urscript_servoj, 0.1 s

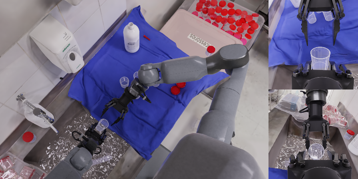R joints -4 13 -52 110 37 8 -39, 403 -95 401, 17 83 -53, 95 1 31, 64. L joints -49 -67 114 -111 -72 5 -7, 419 -61 351, 25 -62 -74, -95 -1 -31, 45. Camera 148 26 1498, 21 -28 -94, -80 -60 0
servoj([-0.0701, 0.2203, -0.9052, 1.9159, 0.6438, 0.1446, -0.6870]) # right
rq_move(72) # right
servoj([-0.8542, -1.1761, 1.9813, -1.9449, -1.2497, 0.0903, -0.1264]) # left
rq_move(126) # left

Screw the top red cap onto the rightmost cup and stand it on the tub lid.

servoj([-0.0730, 0.2001, -0.8994, 1.9190, 0.6230, 0.1482, -0.7040]) # right
rq_move(67) # right
rq_move(136) # left
